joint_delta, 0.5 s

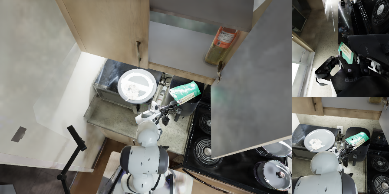R joints 22 0 -13 -147 -118 107 63, 568 -115 300, 66 -75 0, 0 0 -100, 43. Camera 17 -13 1474, 41 11 -91, 27 -96 0

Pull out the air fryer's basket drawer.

R528466528459546465490519
